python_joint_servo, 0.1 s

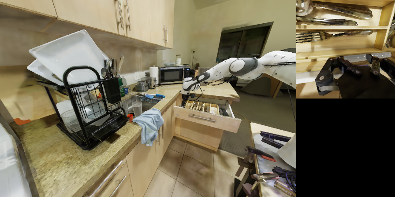R joints -39 66 19 -65 -11 123 -30, 672 -304 -135, -1 16 -99, -14 98 16, 75. Camera 327 672 382, 63 -69 -36, -75 -66 -5
arm.servo_j([-0.684, 1.145, 0.339, -1.135, -0.200, 2.153, -0.528])
arm.gripper.move(0.075)

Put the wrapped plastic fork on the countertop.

arm.servo_j([-0.663, 1.094, 0.321, -1.196, -0.223, 2.176, -0.495])
